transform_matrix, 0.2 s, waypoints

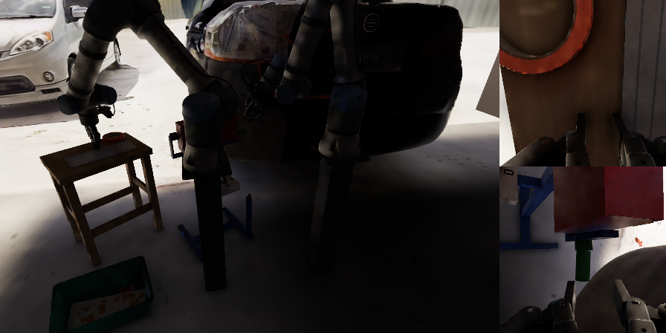R 368 24 637, 34 38 -86, 81 34 47, 36. L 462 738 515, 8 5 -100, -85 -52 -9, 26. Camera -888 276 1096, 85 -18 -49, -20 -98 0
right matrix: -0.473 0.814 0.336 0.368 0.859 0.340 0.383 0.024 0.198 0.470 -0.860 0.637; gripper: 0.036
left matrix: 0.524 -0.849 0.075 0.462 -0.852 -0.522 0.046 0.738 0.000 -0.088 -0.996 0.515; gripper: 0.026

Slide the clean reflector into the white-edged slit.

right matrix: -0.475 0.815 0.333 0.368 0.857 0.342 0.384 0.024 0.199 0.468 -0.861 0.638
left matrix: 0.527 -0.847 0.071 0.456 -0.850 -0.525 0.043 0.735 0.001 -0.083 -0.997 0.515
